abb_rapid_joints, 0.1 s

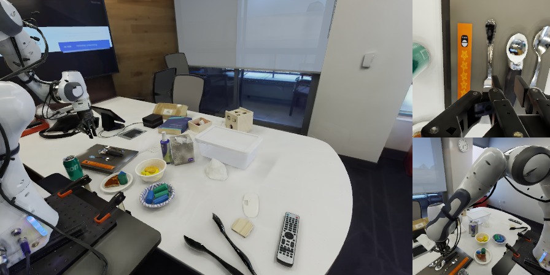R joints 62 45 -19 -102 22 144 106, 466 454 162, 1 1 -100, 97 22 1, 24. Camera -60 -619 642, 75 47 -46, 51 -86 -4
MoveAbsJ [62.5,45.1,-19.1,-102.2,22.3,143.7,106.5], vmax, fine, tool0;
g_MoveTo 24.0;

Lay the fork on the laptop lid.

MoveAbsJ [63.5,43.0,-19.8,-104.3,22.0,143.0,107.6], vmax, fine, tool0;
g_MoveTo 24.3;
